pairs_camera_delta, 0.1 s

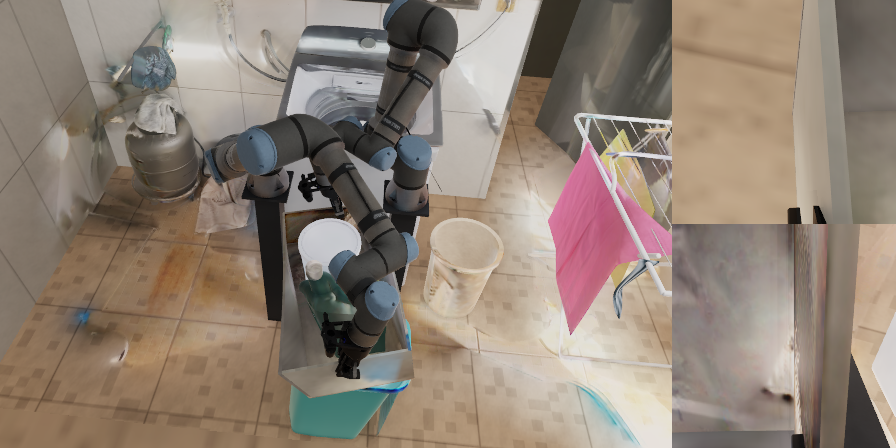R 14 -33 1719, 23 65 73, -18 -71 69, 9. L 12 380 1325, -29 71 64, -16 -70 70, 9. Camera 2103, 4 -69 -73

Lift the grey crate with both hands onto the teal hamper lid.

R: position x=-3 y=+12 z=+17 rotation rx=+0.1 ry=-1.0 rz=-1.1 grip=-9 | L: position x=+11 y=+14 z=+17 rotation rx=+0.7 ry=-1.4 rz=-0.8 grip=-9
